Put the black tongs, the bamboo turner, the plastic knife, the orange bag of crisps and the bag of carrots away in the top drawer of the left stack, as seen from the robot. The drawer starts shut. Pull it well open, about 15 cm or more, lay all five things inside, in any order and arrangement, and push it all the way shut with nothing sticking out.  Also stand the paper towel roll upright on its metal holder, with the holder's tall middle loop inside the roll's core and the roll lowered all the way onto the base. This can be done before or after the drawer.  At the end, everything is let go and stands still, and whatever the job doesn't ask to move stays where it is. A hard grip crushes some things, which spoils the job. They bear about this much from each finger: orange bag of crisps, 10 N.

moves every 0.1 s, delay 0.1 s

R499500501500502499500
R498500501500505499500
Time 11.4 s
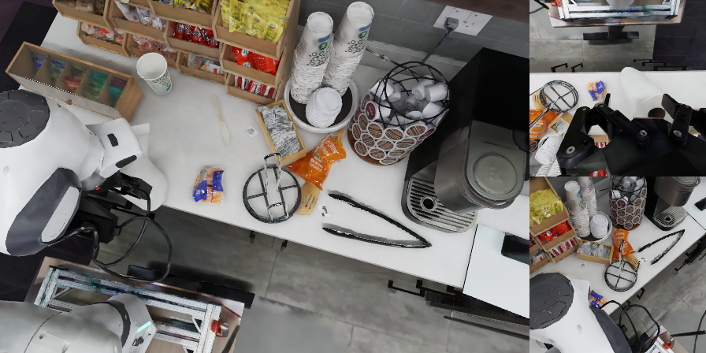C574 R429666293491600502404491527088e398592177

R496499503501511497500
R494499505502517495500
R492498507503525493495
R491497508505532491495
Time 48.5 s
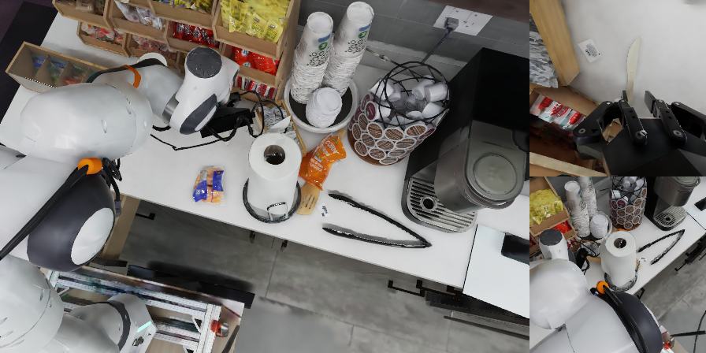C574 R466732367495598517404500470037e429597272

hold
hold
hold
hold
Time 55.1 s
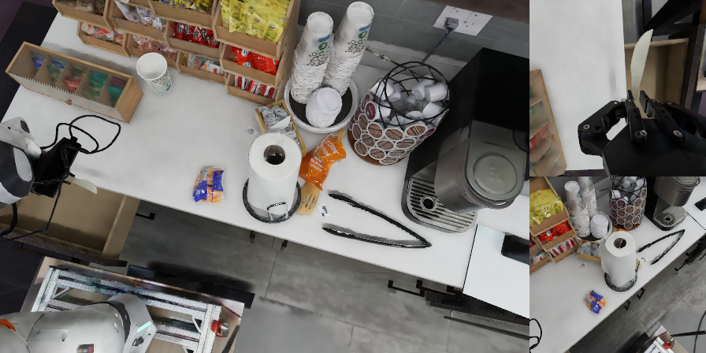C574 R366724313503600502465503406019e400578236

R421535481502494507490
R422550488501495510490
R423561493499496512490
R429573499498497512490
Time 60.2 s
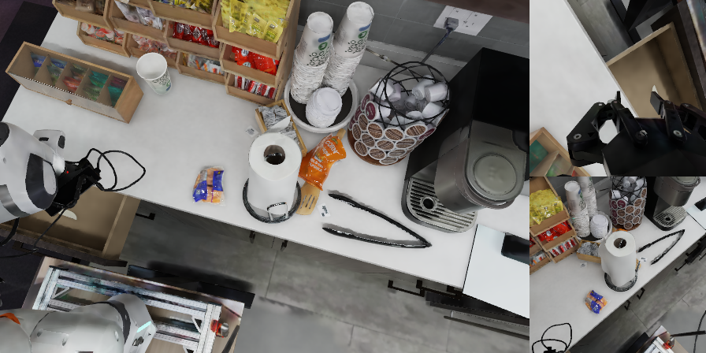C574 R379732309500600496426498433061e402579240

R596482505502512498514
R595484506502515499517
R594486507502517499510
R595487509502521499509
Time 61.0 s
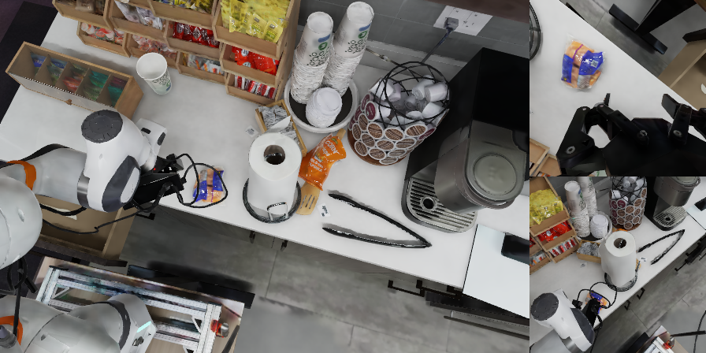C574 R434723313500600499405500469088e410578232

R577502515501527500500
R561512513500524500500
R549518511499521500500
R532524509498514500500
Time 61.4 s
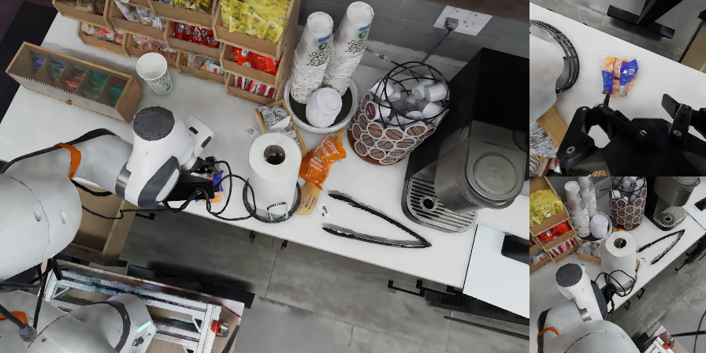C574 R455722315500600501400500496088e415578236

R520526509499508500500
R513521508500504499500
R511515508
R510509507
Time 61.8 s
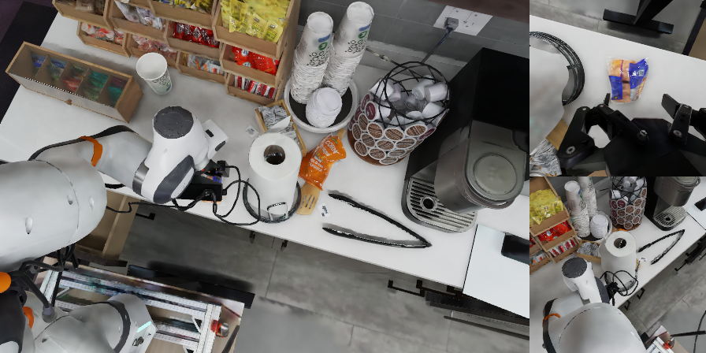C574 R459727315498600498400498506088e419580242

R510505507
R510504507
R510504506
R508505504
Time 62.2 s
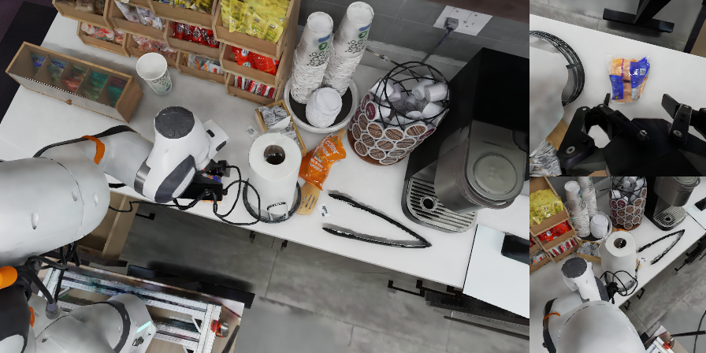C574 R460727316499600499400499507088e420581244

R506504502
R503503501
R501501501
hold
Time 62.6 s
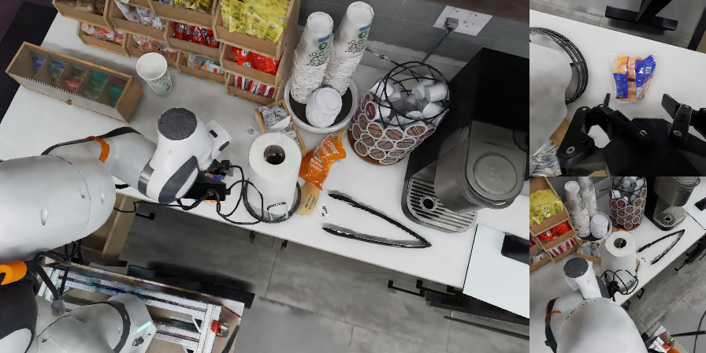C574 R461729317500600500400500507088e421581245

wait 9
R499508499
R499518499
R499528499
R498537499
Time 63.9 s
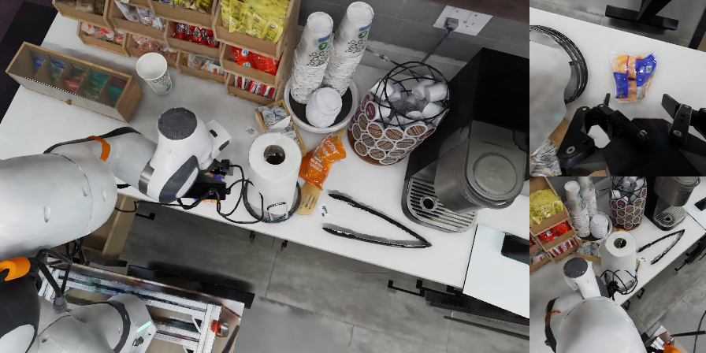C574 R461730318500600500400500507088e422582247

R498539498
R499538499
R499530499
R500523501
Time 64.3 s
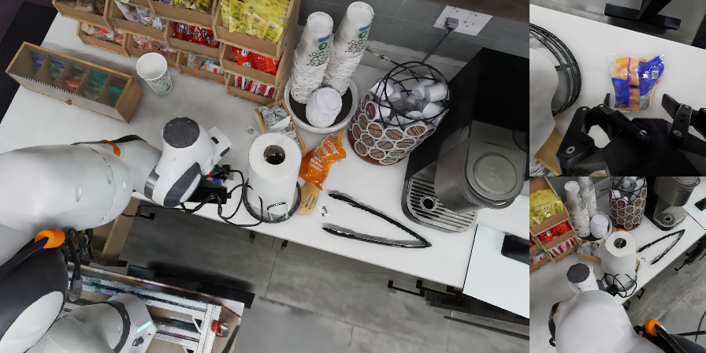C574 R461739317500600500400500507088e426585253

R501515502
R502511503
R502507503
R502505503
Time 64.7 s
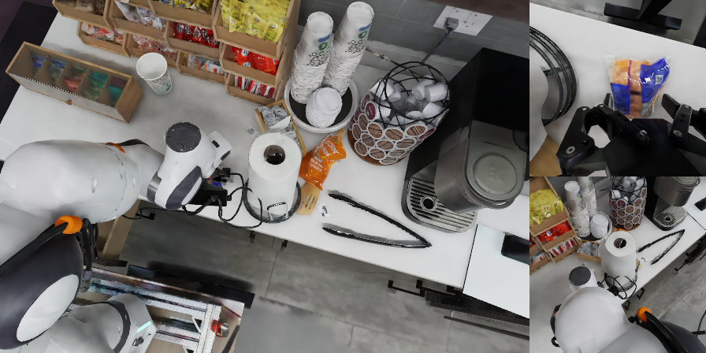C574 R461744317500600500400500507088e427587257

R502504502
R502504502
R501504502
R501504502
R501503501
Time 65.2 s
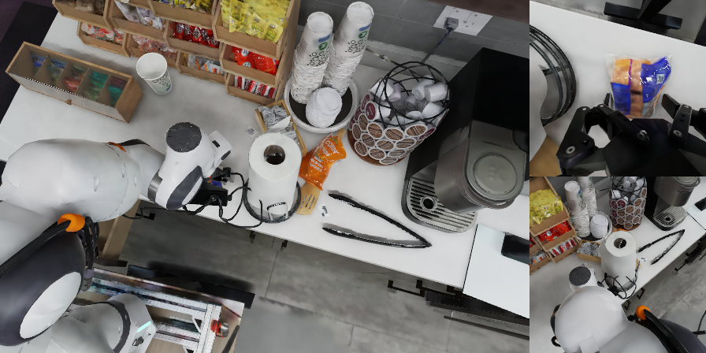C574 R461744317500600500400500507088e428587257

R501502501
hold
hold
hold
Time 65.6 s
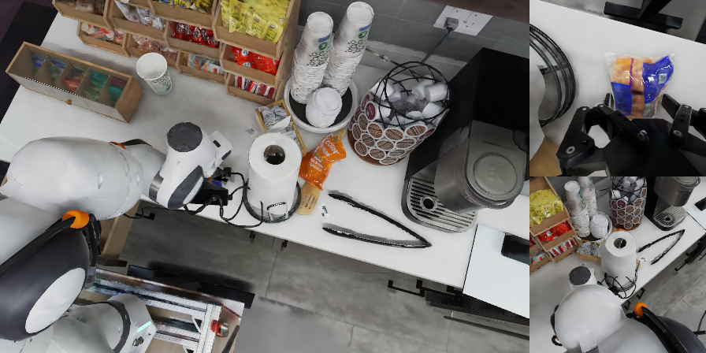C574 R461745317500600500400500507088e428588258

hold
hold
R500499499500500500460
R500499499500500500460
R500499499500500500460
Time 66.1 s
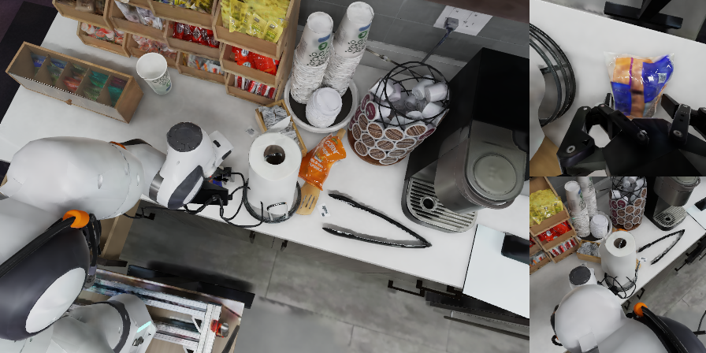C574 R461745317500600500400500507081e428588258

R500499499500500500460
R500500499500500500460
R500500499500500500460
R500500499500500500460
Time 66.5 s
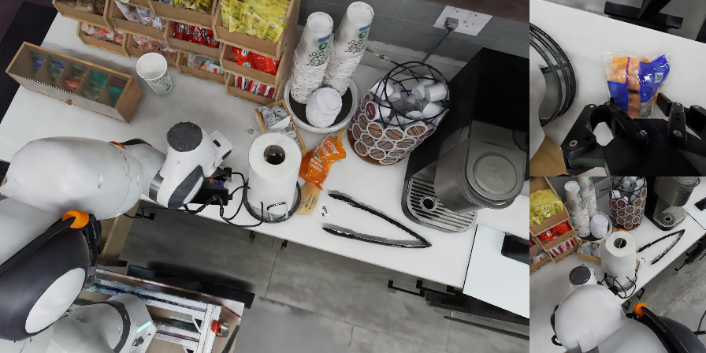C574 R461745318500600500400500507074e428588258

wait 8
R499488499
R499477499
R481463497499502499490
R462450494499503499490
R437445491498504497490
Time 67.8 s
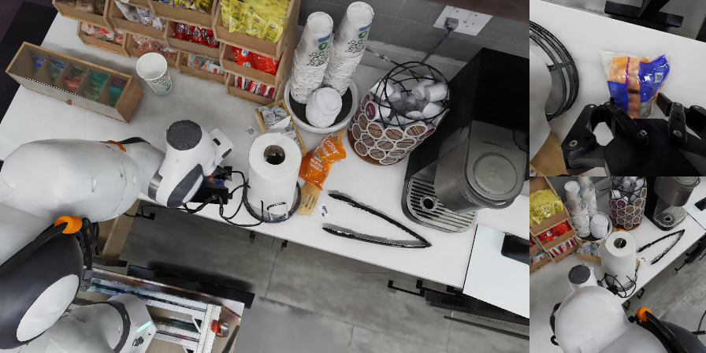C574 R461741318500600501400500508074e426586255

R420445487498504496490
R409450483498504495490
R407455480498505495490
R408465476497504496490
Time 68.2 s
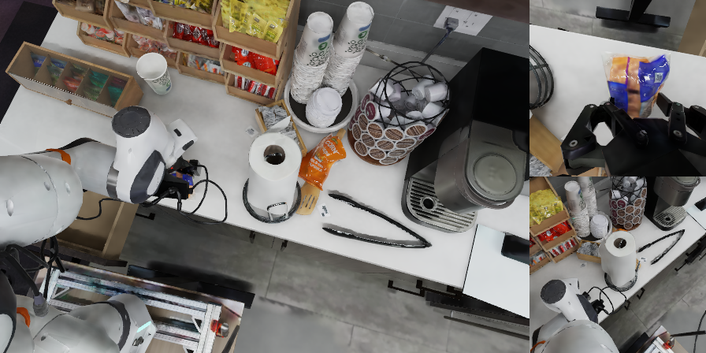C574 R438729318502600500401502512074e415580242

R410473474497504497490
R412486472496504499490
R412496471496504502490
R413508469495503504490
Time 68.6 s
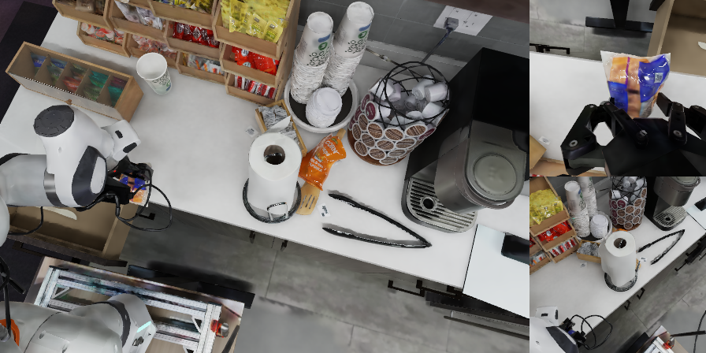C574 R410723313503600497401504515074e406577230

R415516468494502506490
R418526469494502507490
R419536471494502508490
R426551475496503507490
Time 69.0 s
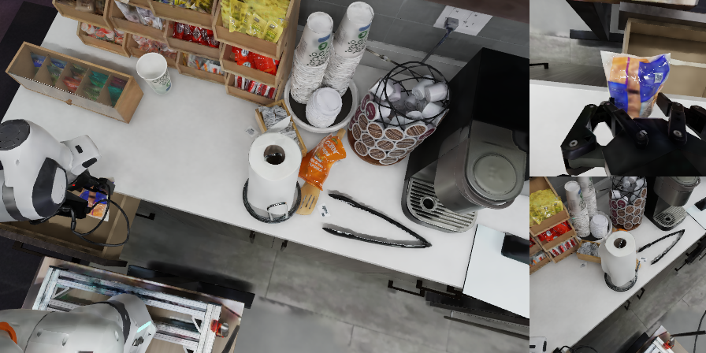C574 R384727304497600493401498517074e402578231

R431564477497503505490
R448580481500504501490
R461591484501505499490
R477596489503506496490
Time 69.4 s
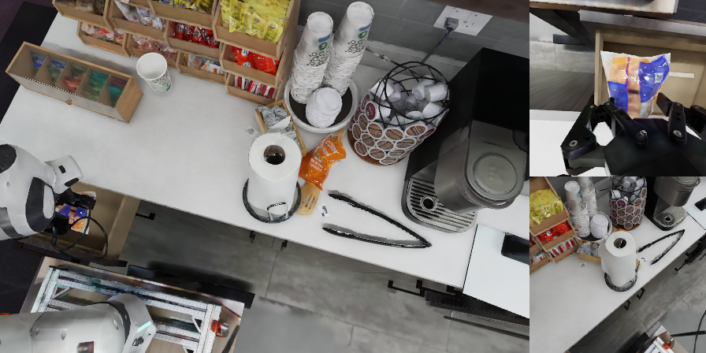C574 R367743298493600494402494519074e397583248

R489598494503506495490
R494591500503505494490
R496583503503503494490
R495569506503502496490
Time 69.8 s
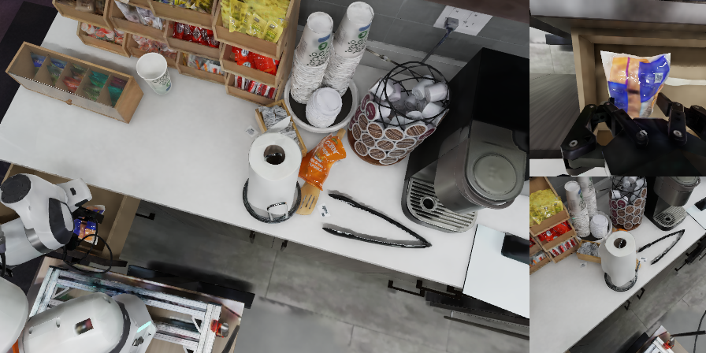C574 R364767294497600498403498524074e383599272

R495558506502502498490
R495544506
R495533506
R495521505
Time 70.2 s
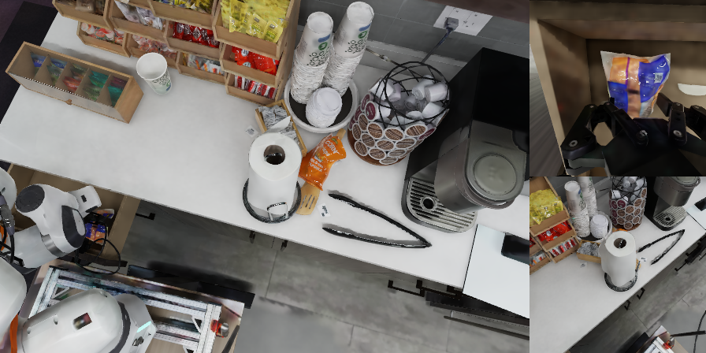C574 R365783294500600500403500525074e373614282

R494512504
R494507503
R494504502
R495503501
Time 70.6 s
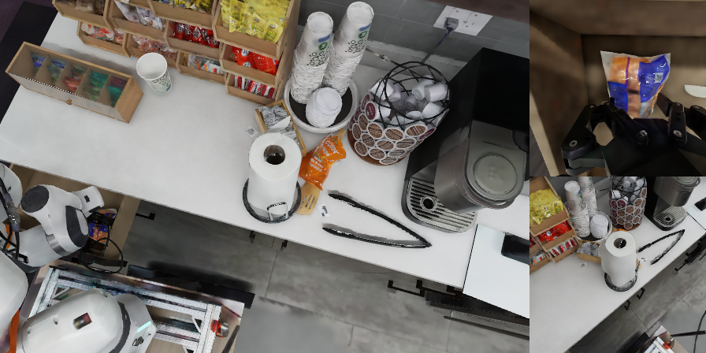C574 R364786295500600500403500526074e372619284

R495503500
R496503499
R497502498
R497501498
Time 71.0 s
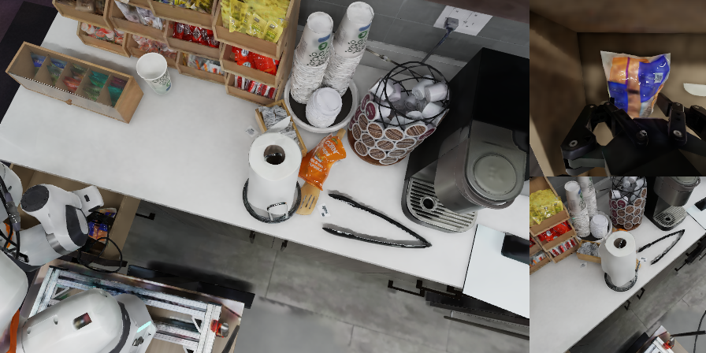C574 R364787296500600500404500527074e372619284

R498500498
R498499499
hold
hold
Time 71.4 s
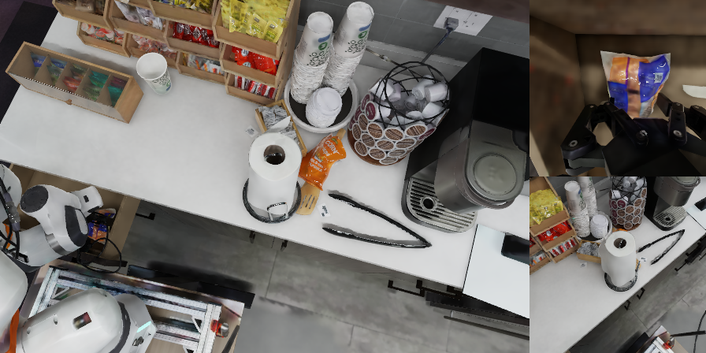C574 R363787295500600500404500526074e371620284

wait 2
R500499500500500500515
R501499500500500500515
R501488500500500500515
R501478500500500500508
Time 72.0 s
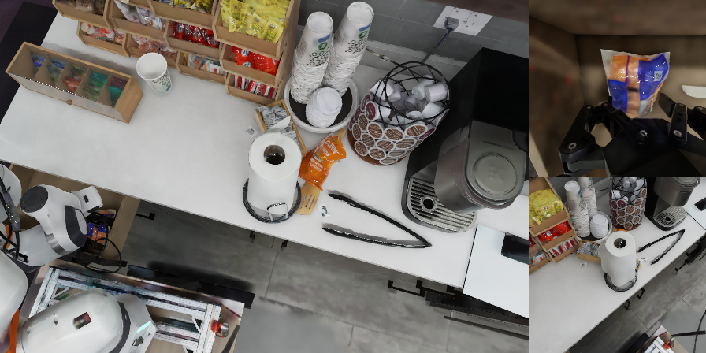C574 R363787295500600500404500526084e371619284

R502456500
R505437498
R521420498497499499500
R536410499496498500500
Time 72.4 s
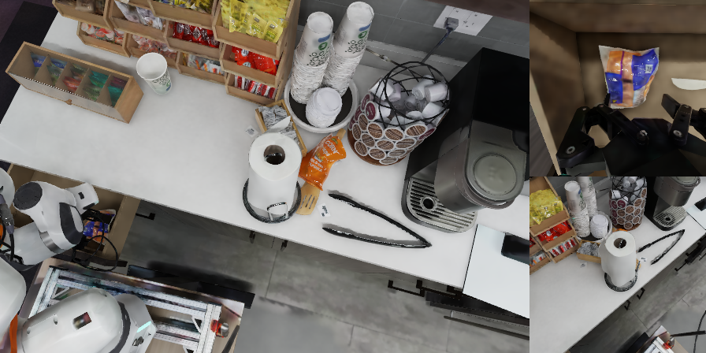C574 R362779297499600501404499527088e375611280

R556411502496497500500
R572416504496495501500
R582425504496494502500
R585432503496494502500
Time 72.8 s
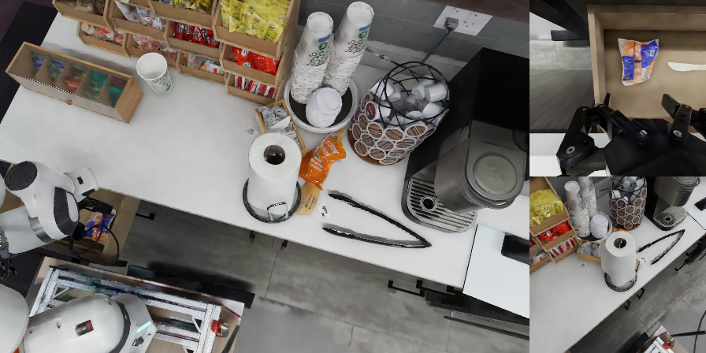C574 R374758301498600498403499526088e391591265

R586437500496494502495
R584439496497494502495
R580441490498495501487
R579443485499495501492
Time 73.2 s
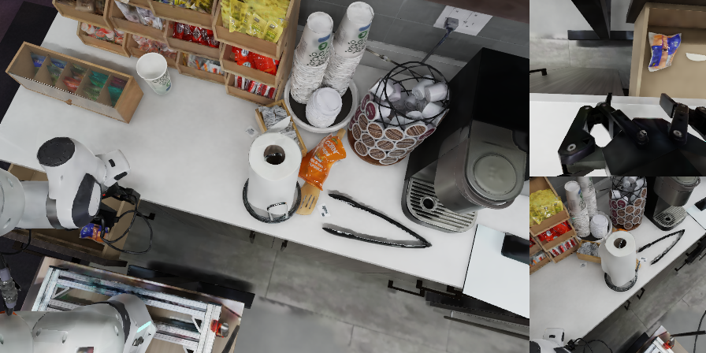C574 R400741304496600494403498523083e407581246

R579445478499496501482
R581447473500496500490
R581450467500496499483
R579453462500496499492
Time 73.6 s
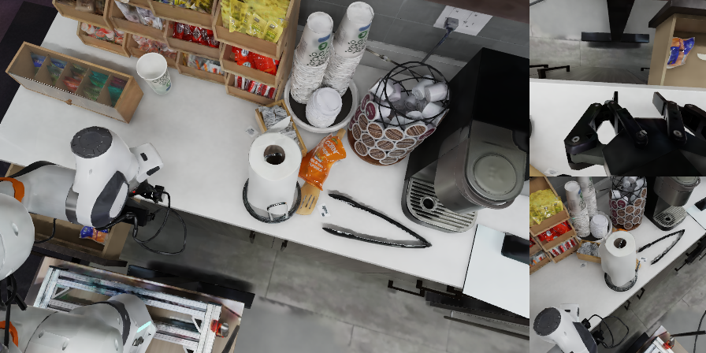C574 R423726301495600492402497521063e409577226

R577456457500496498487
R576459454500496498495
R575461452499496497492
R575462451499495497500
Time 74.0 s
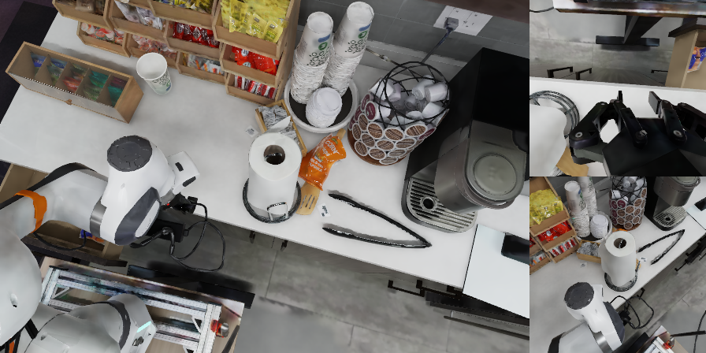C574 R447715290497600492402499520050e407578211

R576464451498495497495
R577465450498495497500
R579468451497494497500
R580471452496492497500
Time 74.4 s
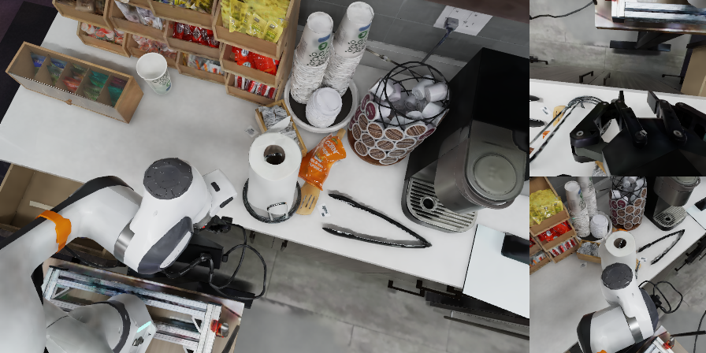C574 R469705277501600491401502517046e403580203

R583476455495490498500
R586480458494488499500
R591488463493486500495
R595494467491484501495
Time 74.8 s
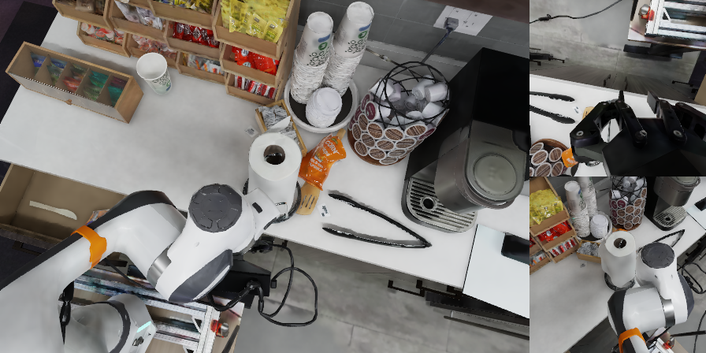C574 R492697265505599491401506509045e405579204

R599503473489481502500
R602509479488478502500
R603516489489475503500
R605521498490472503500
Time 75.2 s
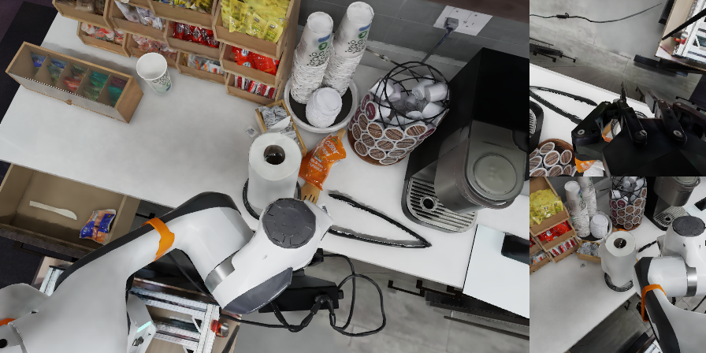C574 R517696256506599486400505491040e417578217

R605526505490467504500
R604530508491464504500
R595532512493461503500
R586534514495459503500
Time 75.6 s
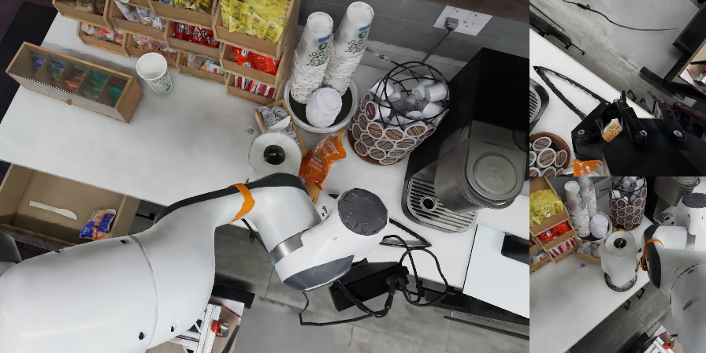C574 R542701258507598482408500461040e435583238

R570533518498458504500
R557531521501458504500
R545528523504458504500
R537527524505459504500
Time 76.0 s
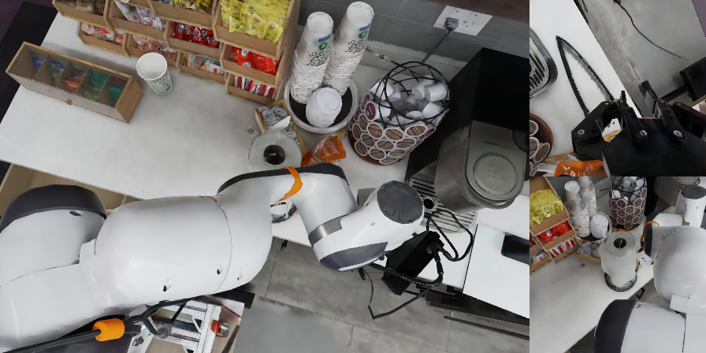C574 R560710264510598484431495428040e449593249

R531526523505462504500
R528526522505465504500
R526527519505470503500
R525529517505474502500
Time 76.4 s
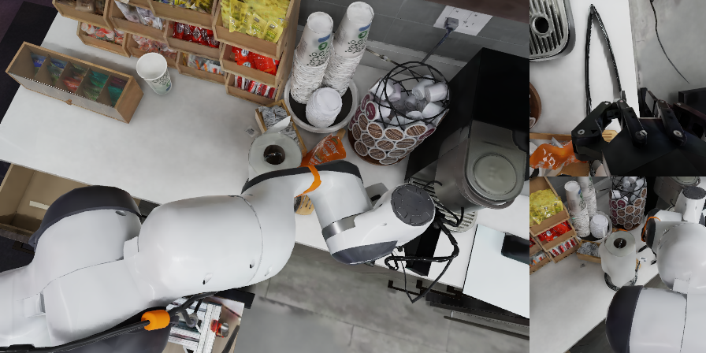C574 R566717271509599492462496408040e456599251

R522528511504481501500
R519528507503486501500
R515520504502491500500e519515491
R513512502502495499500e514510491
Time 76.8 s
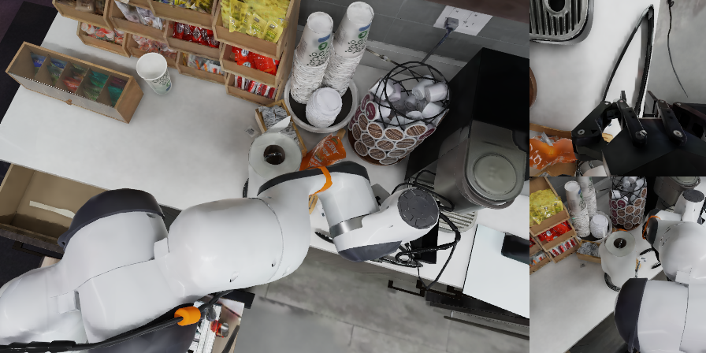C574 R569725274508600497479498402040e462604251

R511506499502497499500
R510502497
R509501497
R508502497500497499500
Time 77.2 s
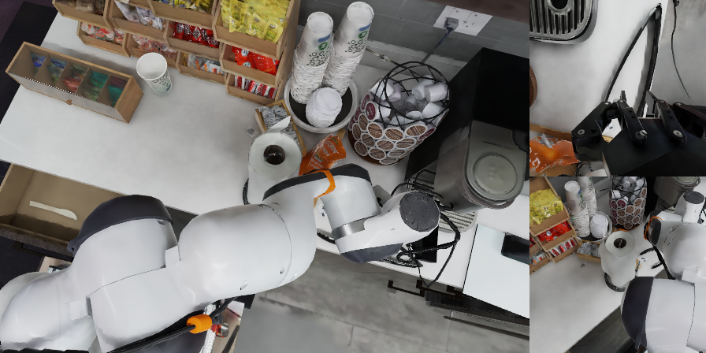C574 R571727275507600499481500402040e464605249

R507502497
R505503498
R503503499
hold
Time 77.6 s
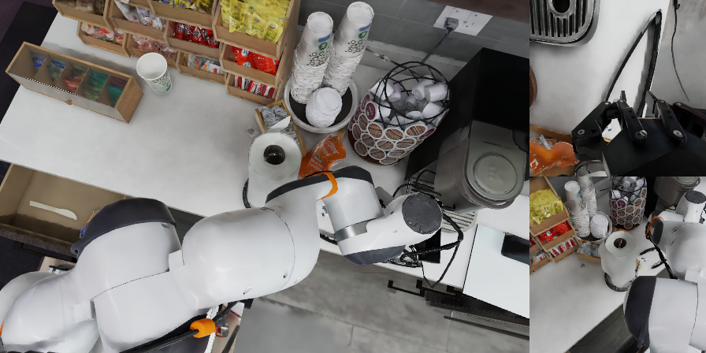C574 R572727275508600499483500402040e465606248

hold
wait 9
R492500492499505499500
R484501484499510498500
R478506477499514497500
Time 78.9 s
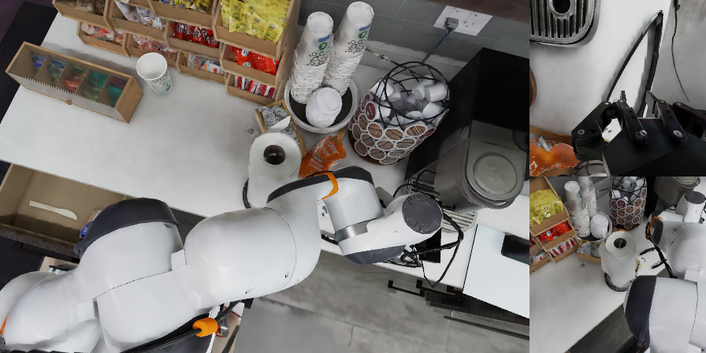C574 R573728274509600499482500402040e465606248

R472510472499516497500
R476515479499512498500
R481519487499508498500e497495496
R488521494499505499500e503501497
